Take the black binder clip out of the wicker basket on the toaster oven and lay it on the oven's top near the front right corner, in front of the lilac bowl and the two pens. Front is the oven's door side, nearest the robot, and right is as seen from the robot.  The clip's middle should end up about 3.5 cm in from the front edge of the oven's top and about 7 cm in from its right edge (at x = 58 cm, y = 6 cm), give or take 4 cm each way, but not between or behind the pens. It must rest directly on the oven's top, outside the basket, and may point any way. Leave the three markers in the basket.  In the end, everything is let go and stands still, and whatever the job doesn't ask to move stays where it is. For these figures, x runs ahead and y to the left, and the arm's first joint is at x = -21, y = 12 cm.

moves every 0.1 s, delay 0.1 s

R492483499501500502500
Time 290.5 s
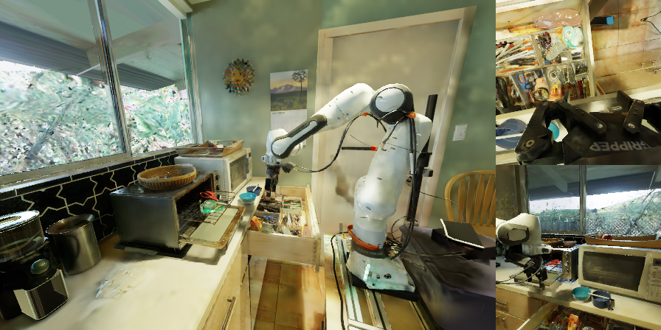C513 R524600475493600498457495410089e618490408

R483466498502499503500
R471448496503499505500
R463434493503499506500
R457430490503500507500
R454431489502500507500
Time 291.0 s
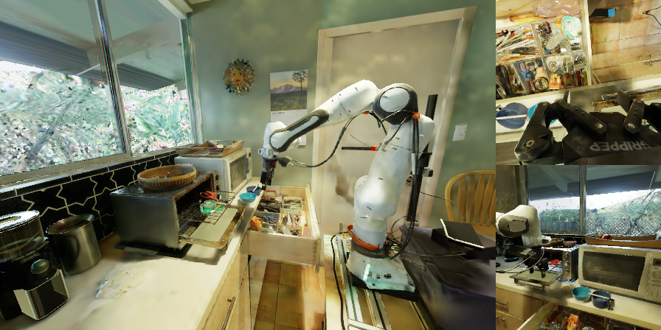C513 R516588475487599502459496409089e619490407

R451436488502501506500
R449440489502501506500
R444444489501501505500
R440448490501500505500
R436453491501500504500
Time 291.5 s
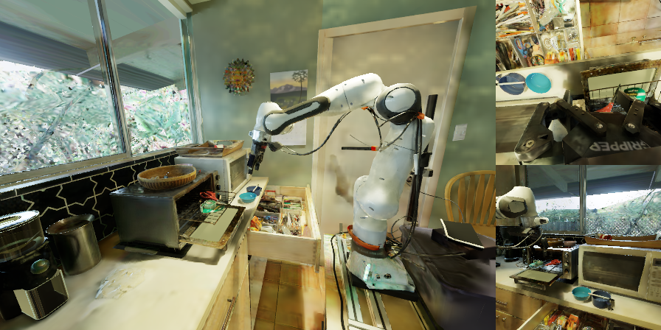C513 R496563470476597508461498408089e617490407

R433456492501500504500
R437464493501500504500
R442469493500501503500
R446473494500501503500
R461481496
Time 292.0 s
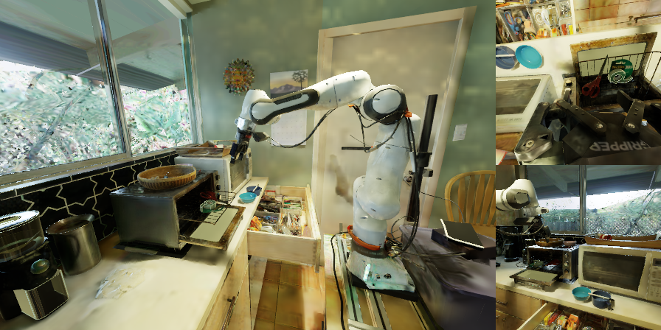C513 R477551467469594511462498407089e607490409

R462482496500501501500
R460482496500501502500
R455479495500500502500
R463483496
R461484496500501502500
